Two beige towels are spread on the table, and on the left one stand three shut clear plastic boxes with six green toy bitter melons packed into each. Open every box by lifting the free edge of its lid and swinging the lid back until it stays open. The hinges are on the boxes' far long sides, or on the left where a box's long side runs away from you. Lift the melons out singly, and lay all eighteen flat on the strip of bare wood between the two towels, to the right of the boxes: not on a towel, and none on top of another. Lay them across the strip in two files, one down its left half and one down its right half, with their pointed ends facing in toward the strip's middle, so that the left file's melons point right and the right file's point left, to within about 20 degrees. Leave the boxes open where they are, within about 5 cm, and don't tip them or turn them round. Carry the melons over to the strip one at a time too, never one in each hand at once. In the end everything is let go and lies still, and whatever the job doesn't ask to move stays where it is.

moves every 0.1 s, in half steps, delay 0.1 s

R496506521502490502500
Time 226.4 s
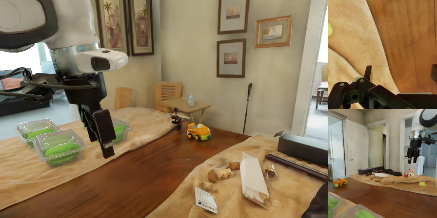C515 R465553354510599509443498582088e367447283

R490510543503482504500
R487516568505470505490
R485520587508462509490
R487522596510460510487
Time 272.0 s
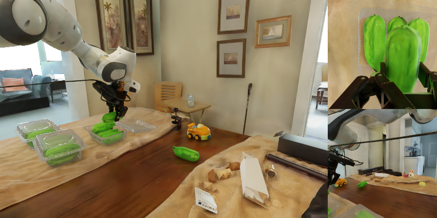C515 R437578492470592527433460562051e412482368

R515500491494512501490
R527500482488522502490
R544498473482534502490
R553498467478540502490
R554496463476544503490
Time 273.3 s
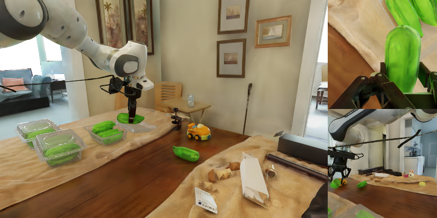C515 R461577480484597517486481597051e413482367

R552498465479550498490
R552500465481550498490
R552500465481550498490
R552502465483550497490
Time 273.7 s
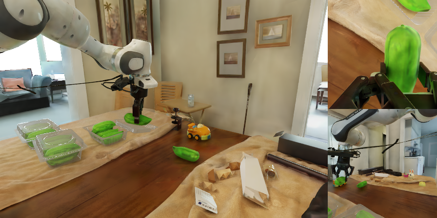C515 R470576475489599512512490599051e414484368

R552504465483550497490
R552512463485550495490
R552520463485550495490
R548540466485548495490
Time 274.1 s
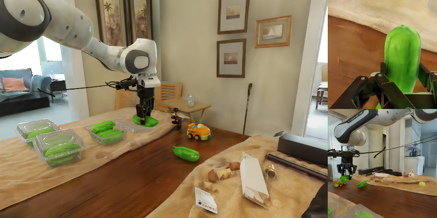C515 R479577470495600507538496592051e415486369

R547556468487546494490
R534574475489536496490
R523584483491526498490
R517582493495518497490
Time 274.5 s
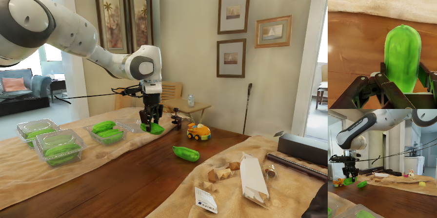C515 R486585464498600501558500582051e416490370

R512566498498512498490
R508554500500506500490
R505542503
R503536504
